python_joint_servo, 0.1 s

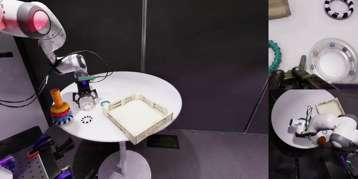R joints 30 51 9 -90 -27 101 -17, 465 240 9, -25 -63 -74, -94 35 2, 88. Camera 180 -485 528, 61 63 -48, 72 -69 0
arm.servo_j([0.516, 0.897, 0.156, -1.574, -0.477, 1.764, -0.295])
arm.gripper.move(0.088)

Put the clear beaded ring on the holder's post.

arm.servo_j([0.519, 0.893, 0.152, -1.582, -0.485, 1.784, -0.278])
